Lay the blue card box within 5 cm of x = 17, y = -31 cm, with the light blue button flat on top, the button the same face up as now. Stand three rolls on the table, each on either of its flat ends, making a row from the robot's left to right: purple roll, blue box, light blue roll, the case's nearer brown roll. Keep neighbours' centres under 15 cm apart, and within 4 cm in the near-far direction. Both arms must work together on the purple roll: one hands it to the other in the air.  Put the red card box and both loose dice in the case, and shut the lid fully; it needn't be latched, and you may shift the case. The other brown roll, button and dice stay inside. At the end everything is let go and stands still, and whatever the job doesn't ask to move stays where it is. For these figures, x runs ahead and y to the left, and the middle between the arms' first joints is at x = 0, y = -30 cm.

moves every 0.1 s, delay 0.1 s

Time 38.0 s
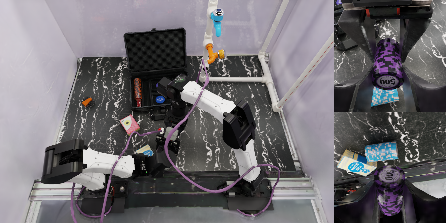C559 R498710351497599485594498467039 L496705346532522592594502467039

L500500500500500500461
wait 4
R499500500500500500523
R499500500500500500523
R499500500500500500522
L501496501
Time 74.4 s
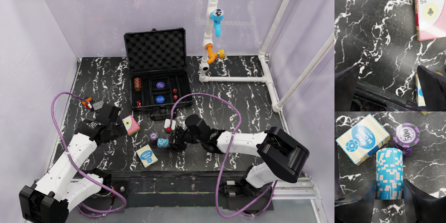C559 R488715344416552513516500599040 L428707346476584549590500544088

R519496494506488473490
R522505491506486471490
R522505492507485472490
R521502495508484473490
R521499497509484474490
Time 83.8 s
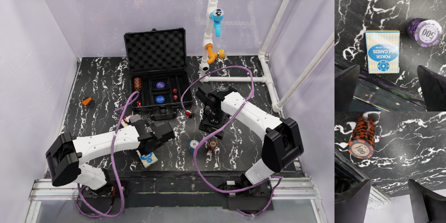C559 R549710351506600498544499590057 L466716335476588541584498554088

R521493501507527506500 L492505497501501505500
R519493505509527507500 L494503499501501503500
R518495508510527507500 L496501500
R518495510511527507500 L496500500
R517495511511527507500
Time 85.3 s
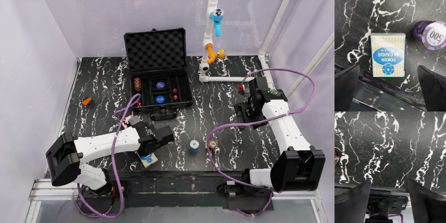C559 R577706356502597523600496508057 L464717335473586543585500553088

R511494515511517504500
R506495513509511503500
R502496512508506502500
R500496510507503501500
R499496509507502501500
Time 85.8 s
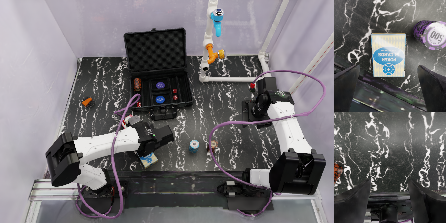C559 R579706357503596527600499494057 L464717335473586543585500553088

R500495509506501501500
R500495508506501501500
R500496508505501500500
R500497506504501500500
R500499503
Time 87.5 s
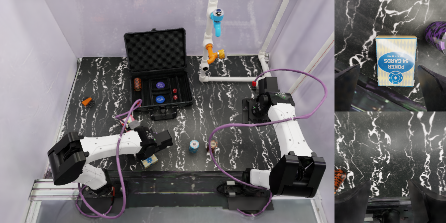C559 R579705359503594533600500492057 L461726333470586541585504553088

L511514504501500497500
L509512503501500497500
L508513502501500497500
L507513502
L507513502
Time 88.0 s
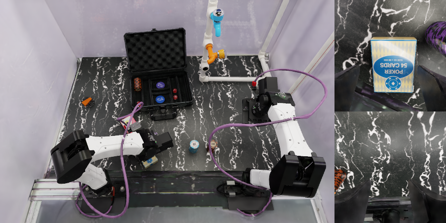C559 R579705359503594533600500492057 L462730334471586541585503553088

L508512502
L508509502
L508506502
L507504502
L506504501
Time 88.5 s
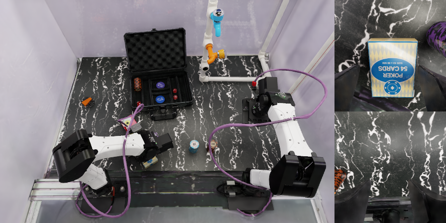C559 R579705359503594533600500492057 L463732334472586542585502553088

L506504501
L506504501
L505503501
L504502500
L503501500
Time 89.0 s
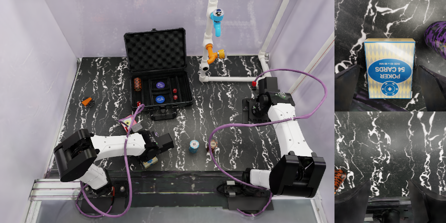C559 R579705359503594533600500492057 L464733334472586542585501553088

hold
hold
hold
hold
L499500499500499500460
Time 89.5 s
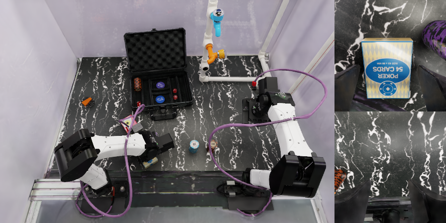C559 R579705359503594533600500492057 L464733334473587542585501553088

L499500499500499500460
L499500499500499500460
L499500499500499500460
L499500499500499500460
L499500499500499500460
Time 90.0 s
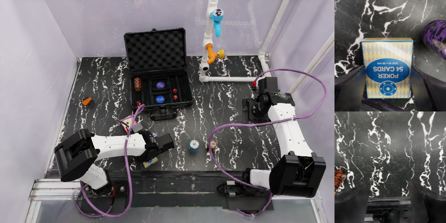C559 R579705359503594533600500492057 L464733334473587542585501553065

L500490500
L499481500
L500463500
L503446501
L509430505
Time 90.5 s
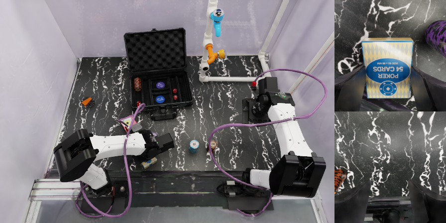C559 R579705359503594533600500492057 L464727334472587541584502554065

L509423505
L511431506499505502490
L513441507498508504490
L515461507498516506490
L518475508498522507490
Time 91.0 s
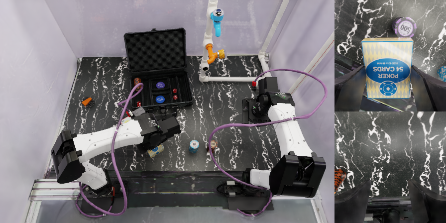C559 R579705359503594533600500492057 L474703339478587544586496551065

L523486510498527506490
L530489514499530504490
L535494517500531502490
L539498519501532499490
L541508520502528497490
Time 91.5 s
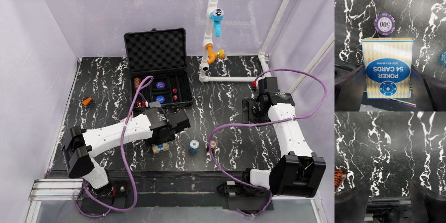C559 R579705359503594533600500492057 L482703341485588546597505523065

L542515521503525496490
L535512519503518496490
L527521516503512496490
L521528514503507497490
L519535513503504497490
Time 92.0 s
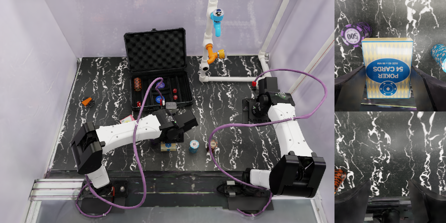C559 R579705359503594533600500492057 L490712345494588547600505504065

L517525512503503496490
L516522512503503495490
L515517511504503494490
L513517511504503495490
L511518510503502496490
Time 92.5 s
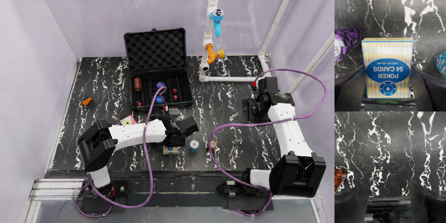C559 R579705359503594533600500492057 L492724346494588547600505503065

L511513510503502496490
L511509509503502496490
L510506509503502496490
L509505509503502496490
L508506508503502497490
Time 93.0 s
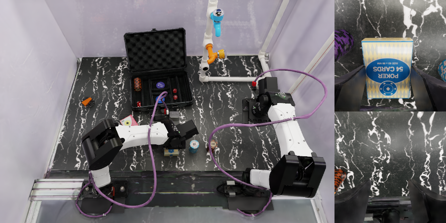C559 R579705359503594533600500492057 L493730346494588547600504503065

L507506508502502497490
L507506508502502497490
L507503508502502497490
L507500508503502497490
L507498508503502497490
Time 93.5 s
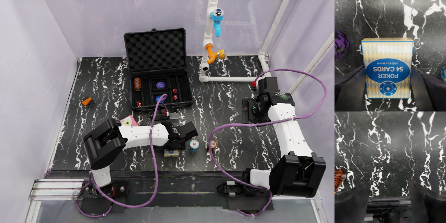C559 R579705359503594533600500492057 L493732346495588547600504503065

L506498508502502498490
L506498508502502498490
L506498507502502498490
L505498507502502498490
L504497505
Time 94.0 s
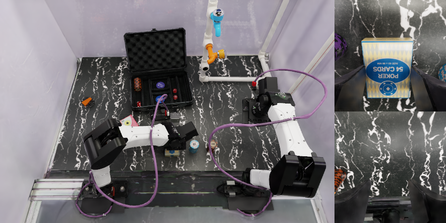C559 R579705359503594533600500492057 L495733347497588548600503502064

L502498503
L500498502
L499498501
L499498501
hold
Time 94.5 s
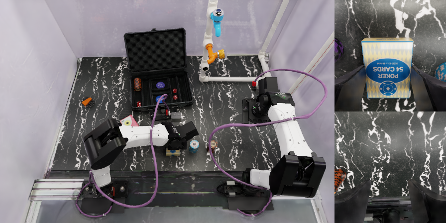C559 R579705359503594533600500492057 L495732347498587549600502500064

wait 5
L500499500500500500516
L500499500500500500516
L500499500500500500516
hold
hold
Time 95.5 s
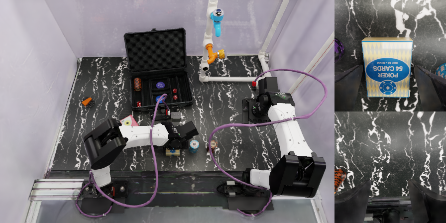C559 R579705359503594533600500492057 L495732347498587549600502500079

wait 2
L500490500498500500500
L500481500496500500500
L499467507493499499481
L498457512491499499481
L491463529492499500485
L484474541494500501500
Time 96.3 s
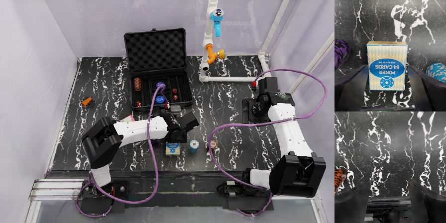C559 R579705359503594533600500492057 L496721354499589546600499505061

L479486550494500503500
L479493554495501504500
L484497556495502503500
L486500556495503503500
L487499556495503502500
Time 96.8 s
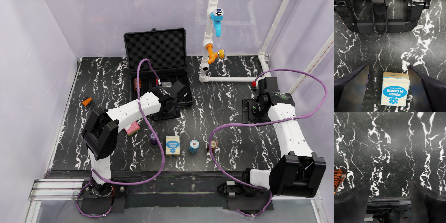C559 R579705359503594533600500492057 L487714378495590544599500512061

L488497558495503502500
L487497557495503502500
L487498556495502502500
L487503550494502502500
L488507544494502502500
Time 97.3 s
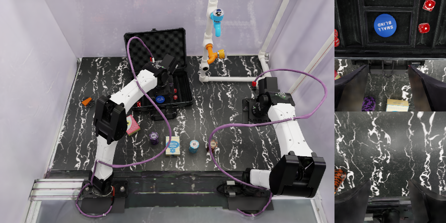C559 R579705359503594533600500492057 L481708406494589545599499516061

L492520525493503502500
L496530509493504502500
L500528496493504502500
L504521495495504501500
L507515498497503499500
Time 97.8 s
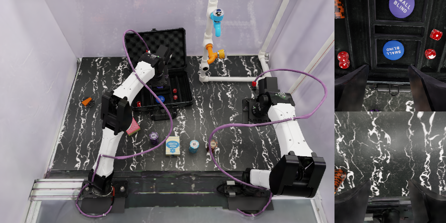C559 R579705359503594533600500492057 L476711413491590542599502516061

L507515498497503499500
L507515498497503499500
L507514499497503499500
L507512500498502499500
L506510500
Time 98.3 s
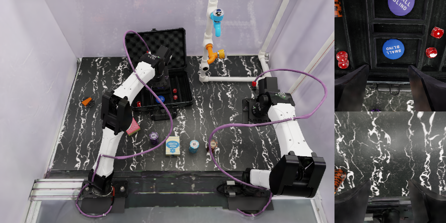C559 R579705359503594533600500492057 L477713413492591540599502515061

L505506500
L503502500
L503499500
L502499500
hold
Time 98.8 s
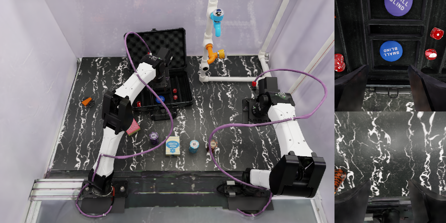C559 R579705359503594533600500492057 L478715413493591540599501514061

hold
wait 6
L501507500
L503516501
L503527501
L503533500
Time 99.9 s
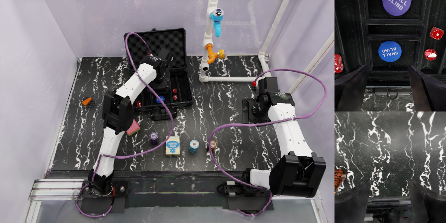C559 R579705359503594533600500492057 L478718413493592539599502514061

L502532502
L503520504
L503515506503499499500
L503514505503499499500
L501516503
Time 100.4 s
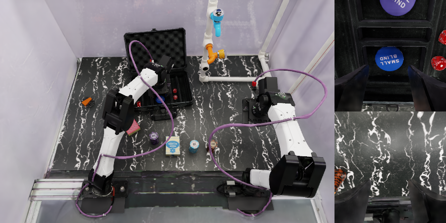C559 R579705359503594533600500492057 L479727413493592539599502513061

L500515501
L500513501
L500512501
L500513501
L500514501
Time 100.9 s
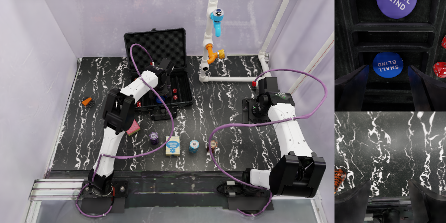C559 R579705359503594533600500492057 L479731413493592539599501513061

L500512501
L499509500
L499507499
L499505499
L499504499
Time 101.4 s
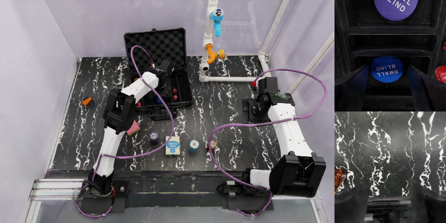C559 R579705359503594533600500492057 L479733413494591540599501513061

L499504499
L498504499
L498504498
L498504498
L498504498
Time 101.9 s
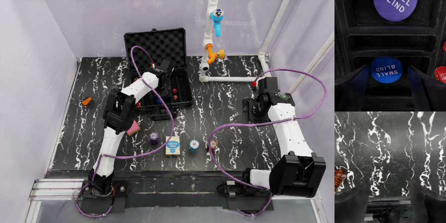C559 R579705359503594533600500492057 L479733413494591540599501513060

L498504498
L498504498499500501460
L498504498499500501460
L497504498499499501460
L496504497499499501460
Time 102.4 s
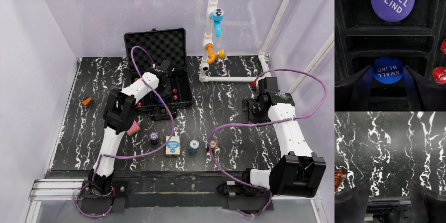C559 R579705359503594533600500492057 L480733413495591541599500513047

L496504497498499501460
L496504497498500501460
L496494497500500502490
L496484498503500502490
L496465497507499502490
L496447495511499503490
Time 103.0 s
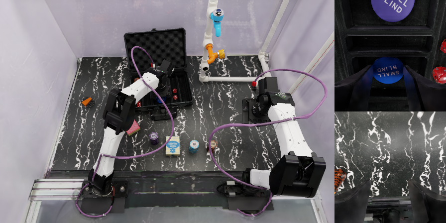C559 R579705359503594533600500492057 L480733413494591542599501513047

L500433482513500502490
L505421471514500501490
L504433475512500500490
L505451473508499499490
L501473468502498500490
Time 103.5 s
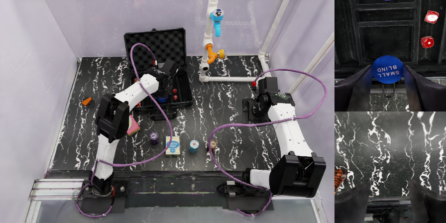C559 R579705359503594533600500492057 L483714403494585552600501509047

L499488459498497501490
L500487468
L503481467500498499490
L503477467501498498490
L502479459
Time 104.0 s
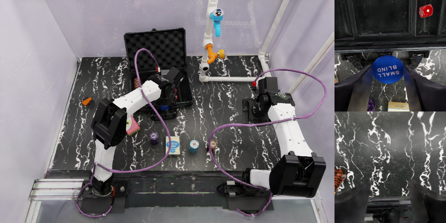C559 R579705359503594533600500492057 L485716391493587548600503509047

L502480467501498499490
L503481467500498498490
L502482466500497498490
L501485458499497499490
L500484466
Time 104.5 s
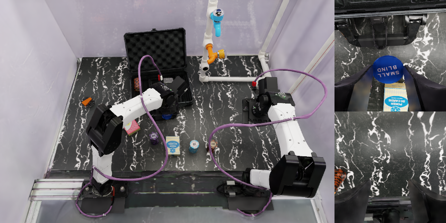C559 R579705359503594533600500492057 L489715376494589545600503507047

L501483467500498499490
L500485466500497499490
L500488458498497500490
L500487466
L500492468499497499490
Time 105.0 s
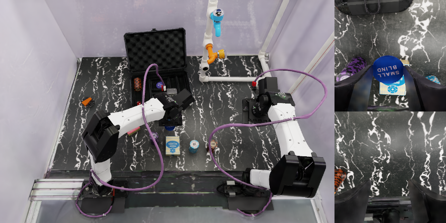C559 R579705359503594533600500492057 L493714361496590543600502505047

L498500469499497499490
L498506463498497500490
L501500472
L502504483501497498490
L499507493502496497490
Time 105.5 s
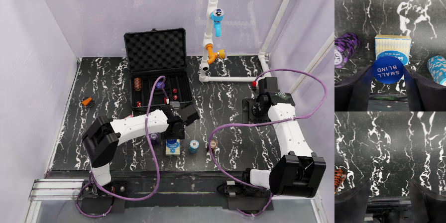C559 R579705359503594533600500492057 L494719349494592540600504504047

L498512495502497497490
L502509497503498497490
L506503499503498496490
L506501502503498496490
L504502503503498497490
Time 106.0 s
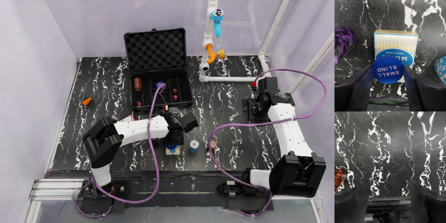C559 R579705359503594533600500492057 L494726347494592539600504506047

L501503503503498498490
L501503503502499498490
L501504504
L502504504
L501502504
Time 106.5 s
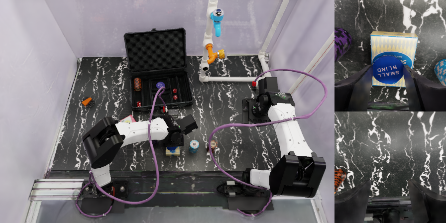C559 R579705359503594533600500492057 L494729347496592540600502506047

L501500503
L500499503
L499498503
L499498502
L498498502
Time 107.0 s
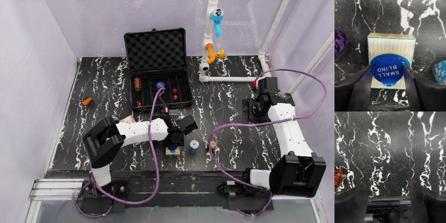C559 R579705359503594533600500492057 L494729347497591541600501506047

L498498502
L498498502
L498498502
L498498502
L499498501
L499499501
L500498501
L500498501
L501498501
L501499501
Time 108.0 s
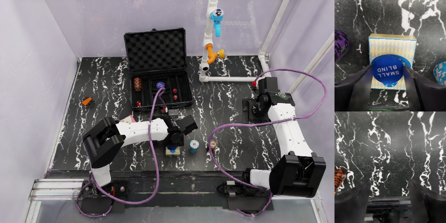C559 R579705359503594533600500492057 L494729347496591541600501507047

L502498501
L502499501
hold
hold
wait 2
L500500500500500500514
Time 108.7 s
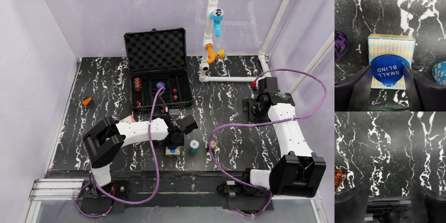C559 R579705359503594533600500492057 L494729347496591541600501507047

L500500500500500500514
L500500500500500500513
hold
hold
hold
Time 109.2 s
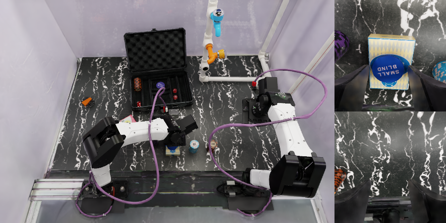C559 R579705359503594533600500492057 L494729347496591541600501507060

hold
L500491500501500500500
L500481500502500500500
L498465501505500500500
L495451502507499501500
L479444507507496500528
L466441512507492500528
L446457519503487501521
